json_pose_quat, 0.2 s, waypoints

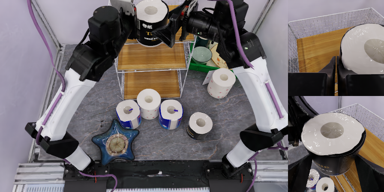R 341 -16 518, 51 86 -4, 86 -51 1, 81. L 381 69 508, 95 -32 -7, -32 -95 2, 0. Camera -155 24 956, 49 3 -87, 0 -100 -3
{"right": {"position": [0.341, -0.016, 0.518], "rotation": [0.339, -0.627, -0.357, -0.604], "gripper": 0.081}, "left": {"position": [0.381, 0.069, 0.508], "rotation": [0.117, 0.724, -0.111, 0.671], "gripper": 0.000}}

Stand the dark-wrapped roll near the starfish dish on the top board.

{"right": {"position": [0.349, -0.006, 0.484], "rotation": [0.357, -0.624, -0.370, -0.588], "gripper": 0.076}, "left": {"position": [0.391, 0.055, 0.475], "rotation": [0.136, 0.723, -0.133, 0.664]}}
